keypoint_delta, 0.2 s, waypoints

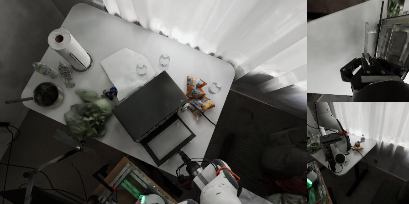R 153 1086 -110, -46 68 58, -41 -74 54, 15. Camera 1126, 0 99 17, 100 0 0

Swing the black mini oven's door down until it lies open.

R501512499492488507503509491
